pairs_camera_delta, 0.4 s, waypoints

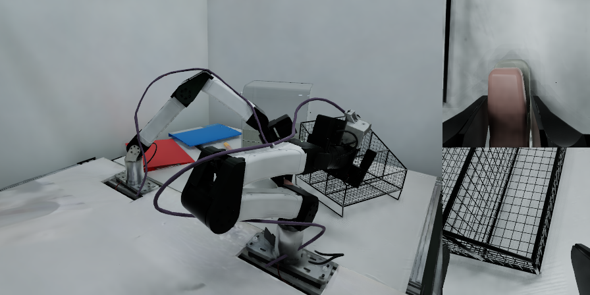R 345 60 816, 70 4 71, 63 43 -65, 90. L 223 129 1016, 43 89 -11, -83 35 -43, 27. Camera 516, 0 -93 -37

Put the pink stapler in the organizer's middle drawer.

R: position x=-40 y=-22 z=+2 rotation rx=-2.6 ry=-7.0 rz=-0.2 | L: position x=-30 y=-54 z=+0 rotation rx=+0.3 ry=-5.4 rz=-0.4 grip=-16
